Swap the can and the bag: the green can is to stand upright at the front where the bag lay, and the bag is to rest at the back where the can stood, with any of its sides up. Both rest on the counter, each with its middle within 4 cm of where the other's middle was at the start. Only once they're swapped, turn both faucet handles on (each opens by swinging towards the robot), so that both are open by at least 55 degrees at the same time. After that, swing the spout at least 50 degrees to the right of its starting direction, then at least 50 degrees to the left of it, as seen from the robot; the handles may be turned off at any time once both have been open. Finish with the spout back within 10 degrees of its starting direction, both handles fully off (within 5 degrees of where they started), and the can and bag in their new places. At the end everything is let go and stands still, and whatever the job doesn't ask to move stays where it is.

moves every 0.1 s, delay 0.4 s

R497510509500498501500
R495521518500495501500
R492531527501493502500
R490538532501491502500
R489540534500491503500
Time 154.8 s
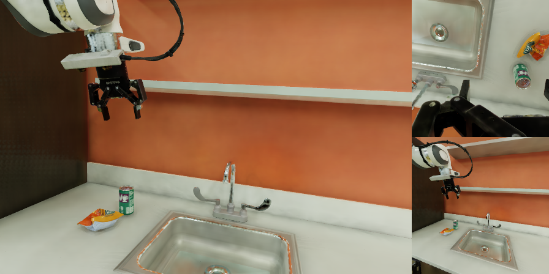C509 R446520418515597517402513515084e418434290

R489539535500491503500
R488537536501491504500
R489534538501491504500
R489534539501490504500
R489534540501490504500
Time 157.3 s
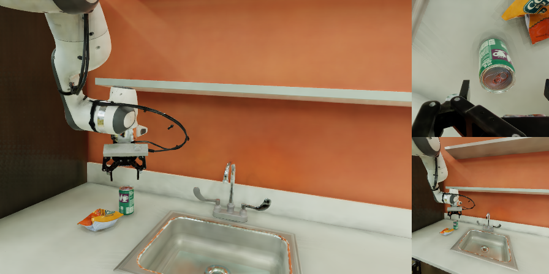C509 R431582467495598521405502469084e430455354

R498506514501497502500
R498507513501498502500
R499504511
R499502509
R499500508
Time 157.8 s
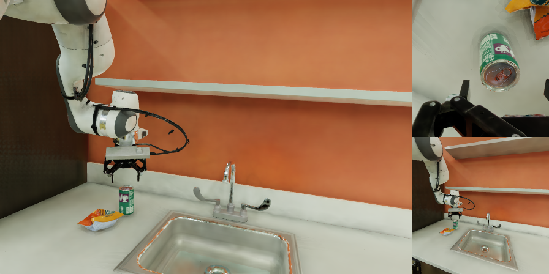C509 R431584470494597522406502467084e431458357

R499499507
R500498506
R500499505
R500499503
hold
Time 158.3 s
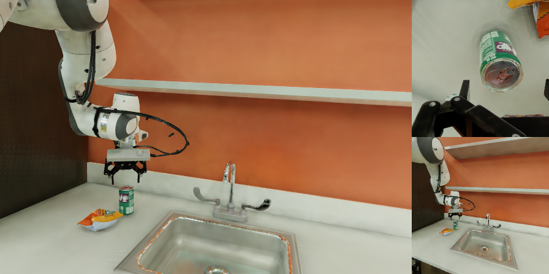C509 R431586471493597522406501466084e432460359

hold
hold
hold
hold
hold
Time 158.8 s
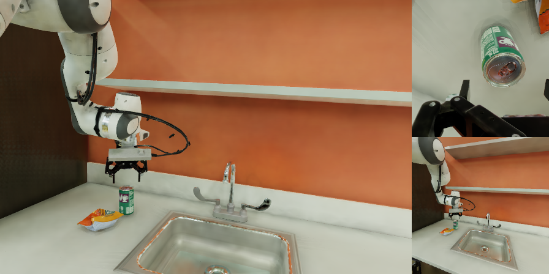C509 R431586473492597523406500465084e432461359

R501513501
R501526504
R501534505
R502538508
R502533508
R503527507
R503516506501499499460
R503507505501499499460
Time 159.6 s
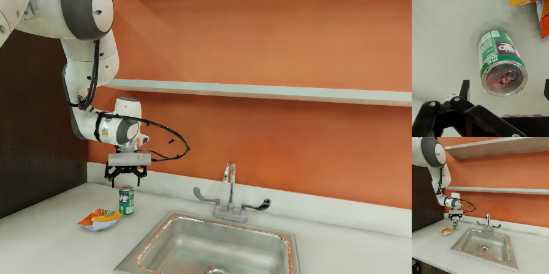C509 R430592473491597522406499466084e433464362

R503501504501499499460
R503499503501500499460
R502499502501500499460
R502500501501500499460
R502500501501500499460
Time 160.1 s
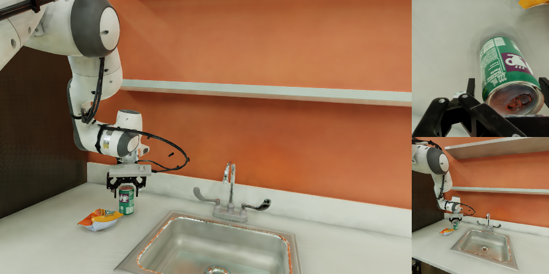C509 R430600474490597521406498465067e434469366

R502500501501500499460
R502500501
hold
hold
hold
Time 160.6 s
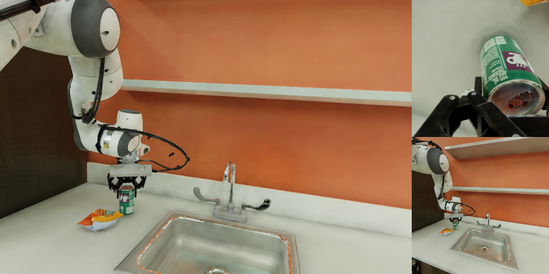C509 R430600474491597522406499465057e434469366

R500487496
R498474493
R483472496500497499490
R468471498500495499490
R466477496498495499490
R458484492497494500490
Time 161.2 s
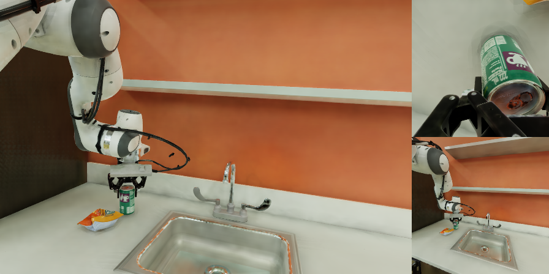C509 R431600475491597523406499465057e434469366

R455489491497494500490
R452491491497494500490
R462491491497496500490
R462492486497496499490
R465492483498496499490
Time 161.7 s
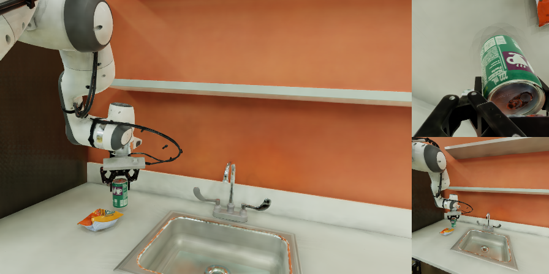C509 R421594477490597524409501459057e430467365

R466492481498496499490
R469491480498497500490
R477495483
R485499486499499500490
R491502488
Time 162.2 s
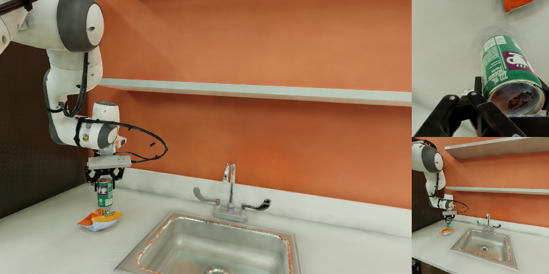C509 R407594476488597523413501452057e426467365

R494502490
R495503493
R496504495
R497505497
R497506498
